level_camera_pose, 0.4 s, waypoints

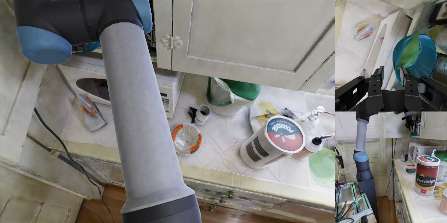R -249 447 478, -6 94 35, -16 -35 92, 30. Camera 883, 0 88 48, 100 0 0
R438612369494594535484465592030

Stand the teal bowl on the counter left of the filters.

R444612373494589544441461571022
